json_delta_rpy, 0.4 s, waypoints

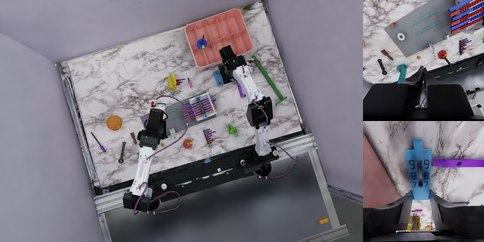R 462 -252 27, 1 -13 -99, -100 -3 -1, 44. L 272 134 168, 21 -21 -96, -31 -94 14, 0. Camera 228 49 1462, 5 -1 -100, -29 -96 0

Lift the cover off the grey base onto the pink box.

{"right": {"position": {"x": 0.0, "y": 0.8, "z": 2.5}, "rotation": {"roll": 0.0, "pitch": 0.0, "yaw": 0.4}, "grip": 0.65}, "left": {"position": {"x": 0.0, "y": 0.0, "z": 0.2}, "rotation": {"roll": 0.0, "pitch": 0.1, "yaw": 0.0}}}
